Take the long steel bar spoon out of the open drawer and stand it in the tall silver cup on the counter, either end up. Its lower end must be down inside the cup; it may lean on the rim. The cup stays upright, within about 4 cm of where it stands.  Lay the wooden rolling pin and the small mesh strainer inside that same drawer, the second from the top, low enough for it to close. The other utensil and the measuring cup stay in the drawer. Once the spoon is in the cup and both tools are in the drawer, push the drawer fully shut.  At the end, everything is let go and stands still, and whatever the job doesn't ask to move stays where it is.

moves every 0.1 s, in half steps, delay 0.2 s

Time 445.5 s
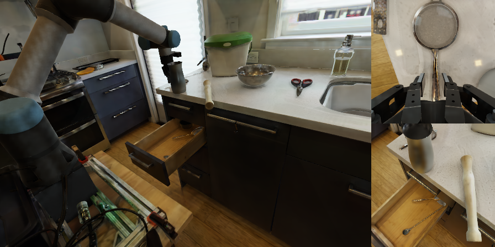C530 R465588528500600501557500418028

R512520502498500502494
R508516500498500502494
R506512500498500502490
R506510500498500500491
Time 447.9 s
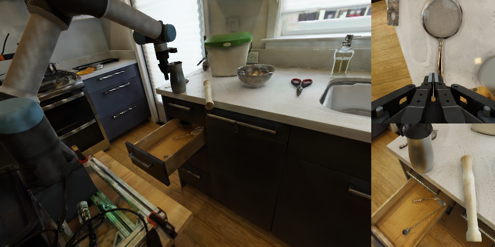C530 R458581528500600500556500417001

R498496500
hold
hold
hold
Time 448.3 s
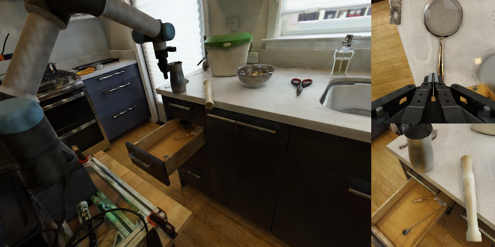C530 R458579528500600500557500418001

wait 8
R500512494500502502527
R498522488500504502527
R496532484500504500527
R492540478500506500526
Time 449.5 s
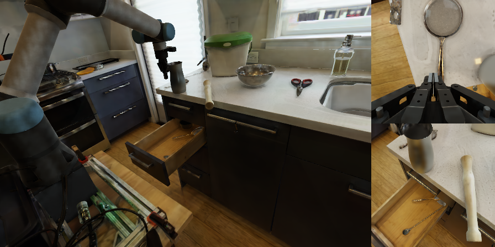C530 R458580528500600500556500417001

R492544476500506500513
R490544474
R492536478
R492536478
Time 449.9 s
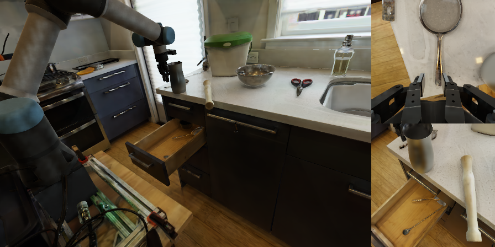C530 R457584526500600500555500416028

R492536478
R494528482
R496522488
R496518492
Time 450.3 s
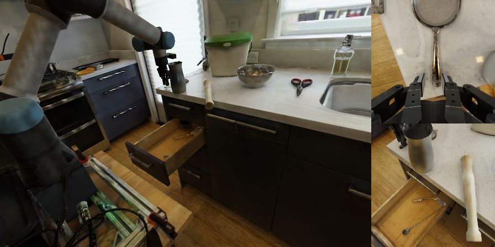C530 R456588523500600500554500416028

R498512494498502500494
R498510496498502500494
R498506496498502500490
R498506496498500500490
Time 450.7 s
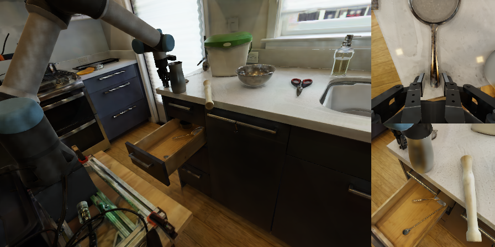C530 R456590522500600501554500416028

R498504498498500500493
R498504498500500500493
R498502498500500500494
R498502498500500500494
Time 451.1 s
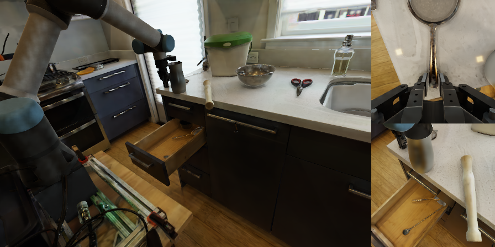C530 R456591522500600500553500415018

R498500498500500500490
R498500500500500500490
R498500500500500500484
R498500498500500500484
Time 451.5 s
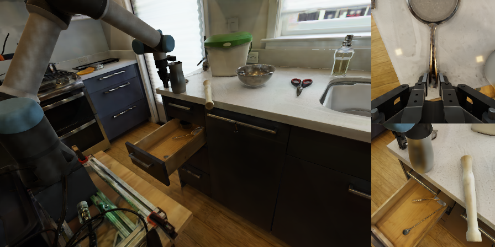C530 R456591522500600500553500415016

R480486490500500502484
R462474482
R442458471
R430444467
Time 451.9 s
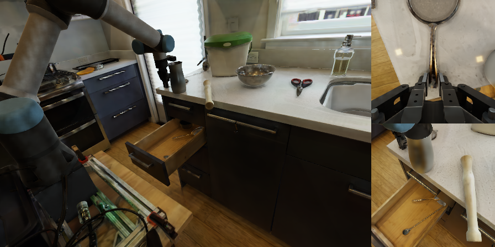C530 R455591522500600500553500415016

R422434463
R418428461
R436442471
R454456479
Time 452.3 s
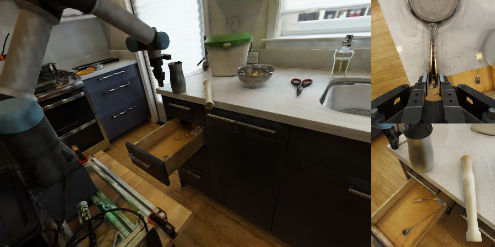C530 R448586518499600499553500415016

R474470490
R486480496
R492486500
R496488500
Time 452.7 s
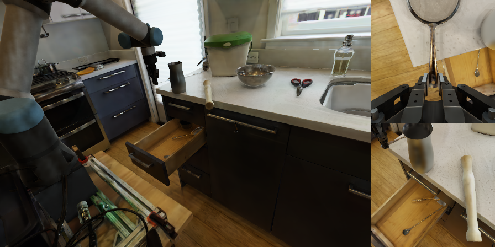C530 R442582515499600499553500415016

R498490502
R498492502
R500496502
hold
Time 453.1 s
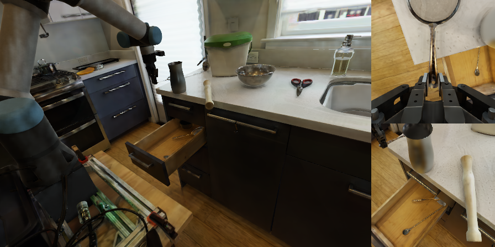C530 R441580515499600500553500415016

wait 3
R498502490500496498490
R493506460500488498490
R481512418500476498490
R466518370500462500490
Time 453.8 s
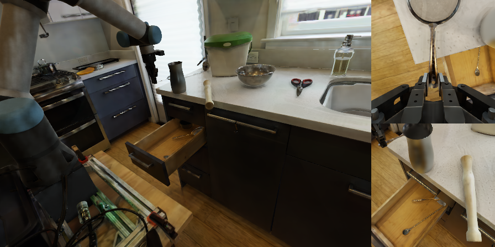C530 R441580514499600500554500416016

R448524323500450500490
R433532291500442500490
R417536275500438500490
R411538277500438500490
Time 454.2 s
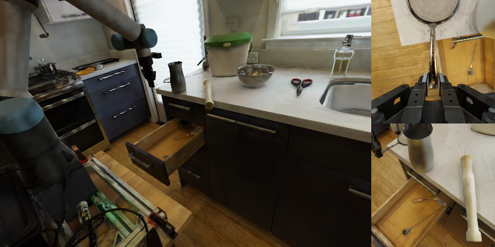C530 R437582501500600500565500424016

R413538299500444500490
R428530343500456500490
R451522393500472500490
R471514438500484500490
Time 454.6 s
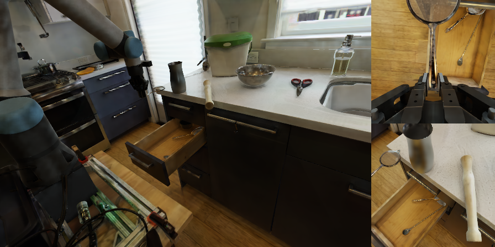C530 R427586475500600500582500442016

R486508466500492500490
R494504484
R498502492
R500500496
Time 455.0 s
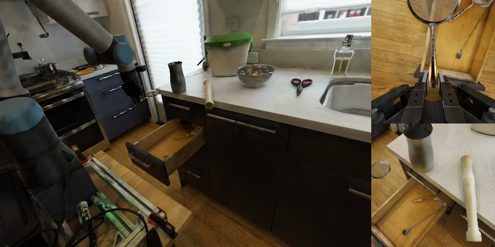C530 R422588466499600500587500450016

hold
hold
hold
hold
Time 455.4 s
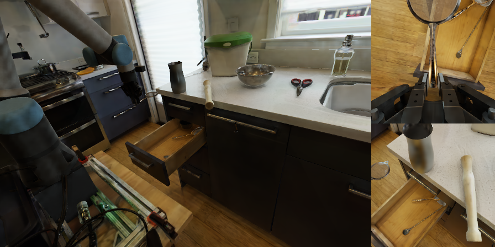C530 R422588465499600500587500451016

hold
R504510502
R516540504
R530584506
R544638505
R552692499
R552736485
R544766467
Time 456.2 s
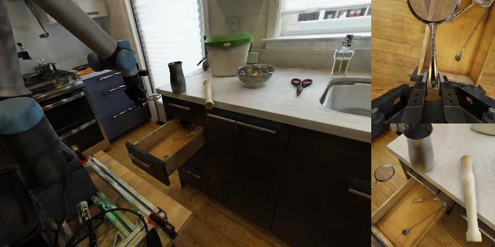C530 R425596466500600500587500451016

R530714466
R517720450
R503718436500502500490
R489722424
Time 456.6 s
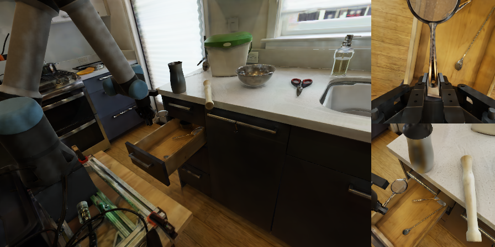C530 R432624464500600500587500451016

R477712416
R471684418
R471640432
R477592452
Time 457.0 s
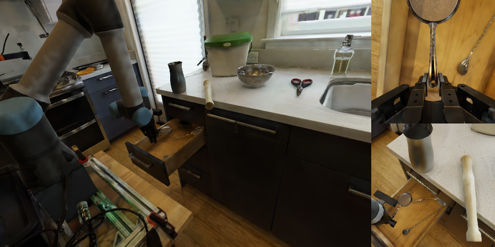C530 R432649456500600501587500450016

R482556470
R488530482
R492516490
R494510494
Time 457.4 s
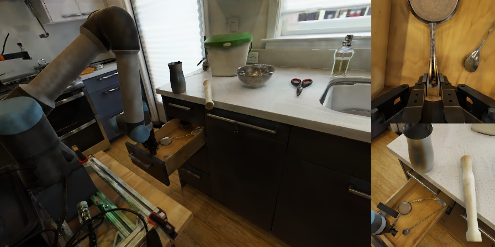C530 R429662450500600501587500450016

R494508496
R494506496
R496504498
hold
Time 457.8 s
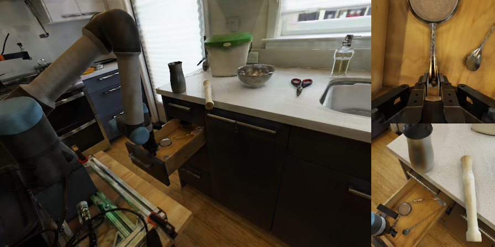C530 R429663449500600501587500450016

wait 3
R502508500
R502518500
R502520500
R502520500
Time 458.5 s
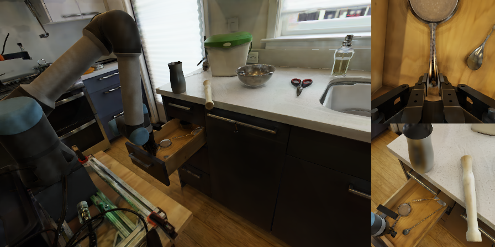C530 R428664449500600500587500450016

R504514502500500500514
R504508502500500500506
R504504502500500500511
R504502502500500500511
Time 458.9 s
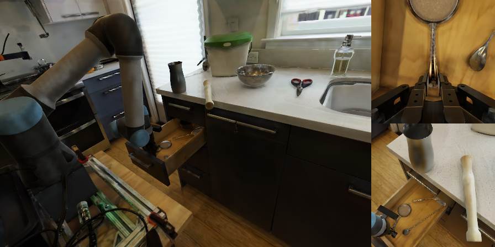C530 R428666448500600500587500450016

R504482502
R504464500500500500505
R514444492500500500495
R524430482500500498495
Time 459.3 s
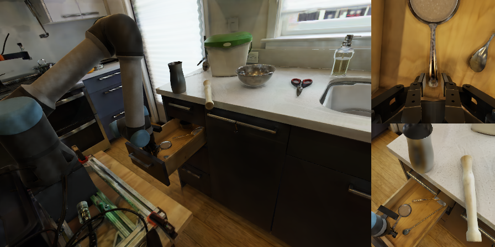C530 R428666449499600500587500450027

R522440482500500498495
R518456486
R512472490
R506482496
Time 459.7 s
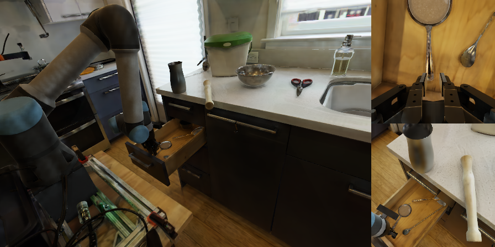C530 R430660447500600500587500450022

R504488498
R502492498
R502494500
R502496500
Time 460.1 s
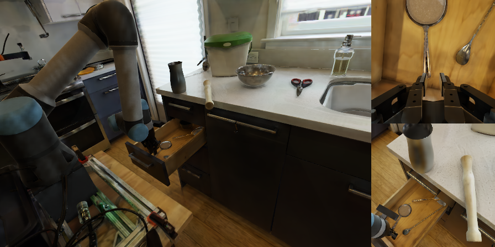C530 R431658446500600500587500450022

hold
hold
hold
hold
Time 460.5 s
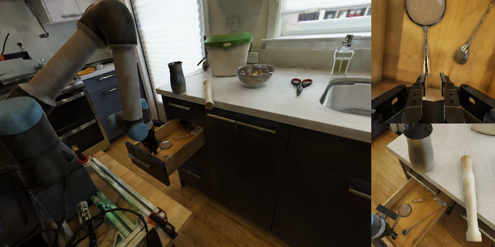C530 R431657446500600500587500450022

hold
R510504504502504498500
R536512516508514490500
R574522531518528480500
R611532543528544468500
R639536550539558458500
R653536548547566455500
R651530540549566455500
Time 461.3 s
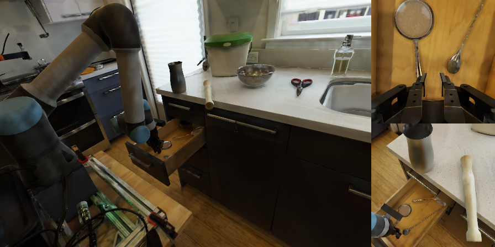C530 R439659450508600506581497442022

R634522530547560459500
R602516519538546468500
R566510509526532478500
R538508504516518488500
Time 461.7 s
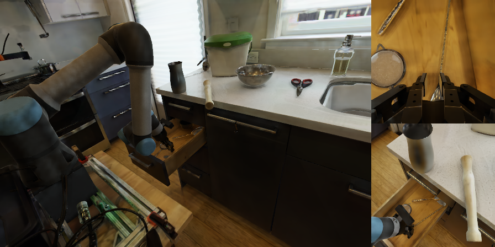C530 R457662455529594519562497422022

R518506500508510494500
R508506500504504498500
R504504500
R502504500
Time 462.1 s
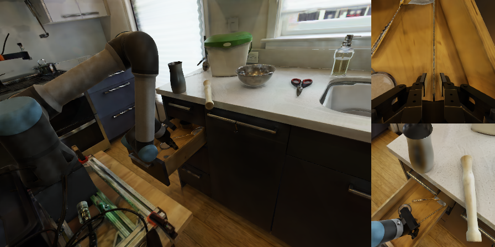C530 R463663456538589524554500416022

R500504500
hold
hold
hold
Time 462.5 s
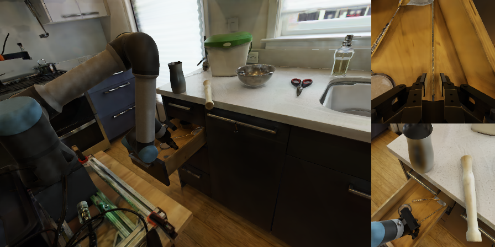C530 R463663456538589524553500415022

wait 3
R500512500500500500495
R500522500500500500495
R500524500500500500495
R500522500500500500490
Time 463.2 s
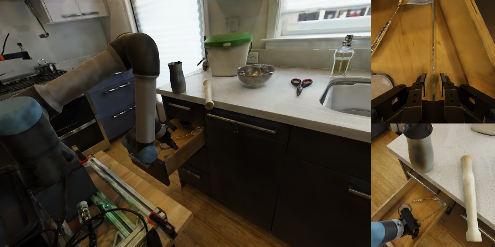C530 R463664456538589524553500415022

R500518500
R500512500
R500506500
hold
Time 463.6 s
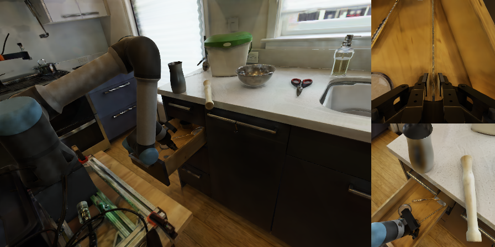C530 R463666456538589524553500415014

R496504498
R496504498500500500493
R496502498500500500493
R496502498500500500490
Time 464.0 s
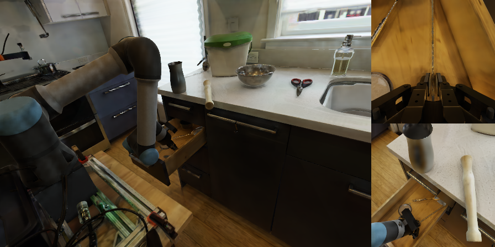C530 R464666456538589524553500415012

R496502498498500500491
R496502498498500500495
R496502500498500500495
R492482496494500508500
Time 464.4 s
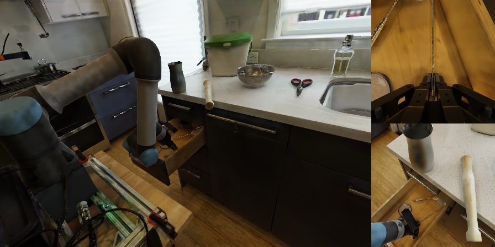C530 R464666456539589525553500415004

R486462492492500516500
R482442490488500522500
R480426488486500524496
R486436492488500520496
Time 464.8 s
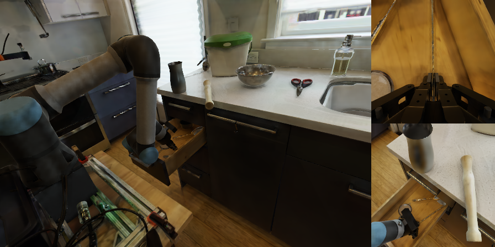C530 R463665455536590523553500415004

R490452494492500514496
R496470498496500508496
R500482500
R500500500
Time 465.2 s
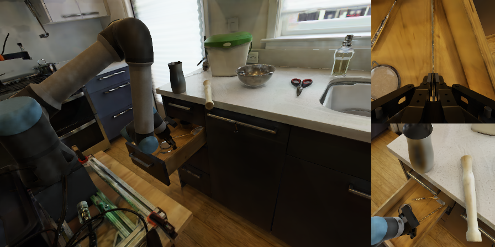C530 R460659454528594518553500415004

R500500500
hold
hold
hold
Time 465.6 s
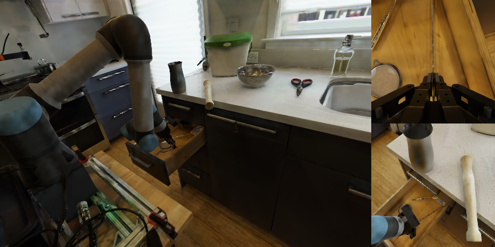C530 R460658454527595518553500415004

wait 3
R494490496496500504496
R488478492494500510496
R472446482486500522496
R458418475480500532496
R446386477473504542496
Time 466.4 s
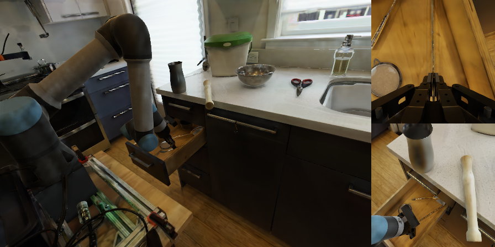C530 R459657454525595516553500415004

R434362483471508546496
R428342497473514548496
R440370503480512536496
R438362513482516536496
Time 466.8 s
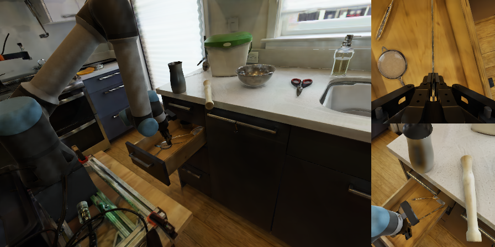C530 R454646451510599507552500415004

R436354521482520536496
R430338529482524538496
R444368525486518530496
R448358529486520530496
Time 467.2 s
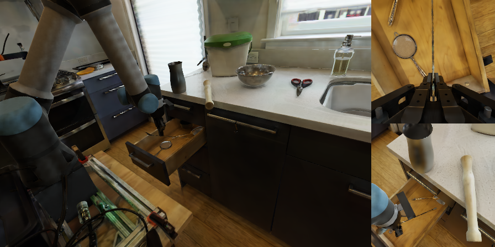C530 R446630452494600498546501411004

R452348531486522528496
R464332538488526528496
R476362532492522520496
R486352536494524518496
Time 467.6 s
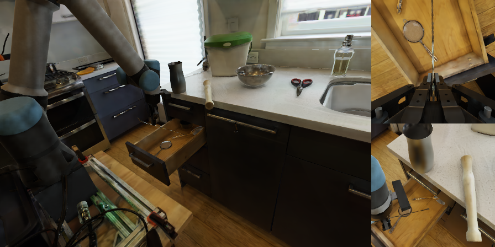C530 R439613455480598492537500407004

R497344540496526516496
R505326546498530516496
R508358538498524512496
R510348538498528510496
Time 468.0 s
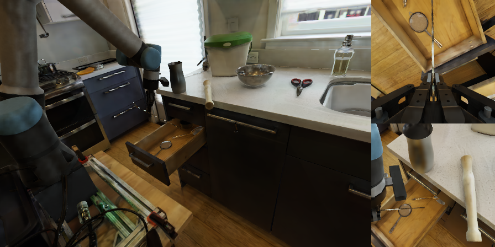C530 R437596459471595492527500404004

R511342540498530510496
R515326544498532512496
R512358536500526510496
R514348538500528510496
